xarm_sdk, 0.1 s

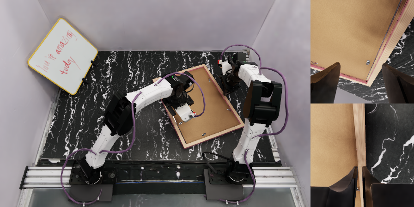R 423 -343 53, 30 11 -95, 33 -95 0, 8. L 349 -71 82, 12 -23 -97, -47 84 -26, 65. Camera -189 33 957, 51 0 -86, 0 -100 0
right.set_servo_cartesian([423.4, -343.2, 52.6, -179.8, -18.7, 19.0])
right.set_gripper_position(80)
left.set_servo_cartesian([348.5, -70.7, 81.7, -165.1, -0.6, -150.9])
left.set_gripper_position(636)

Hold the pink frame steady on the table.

right.set_servo_cartesian([477.4, -313.9, 84.0, -180.7, -25.8, 9.1])
right.set_gripper_position(193)
left.set_servo_cartesian([369.2, -41.2, 97.6, -163.5, -1.6, -129.2])
left.set_gripper_position(468)
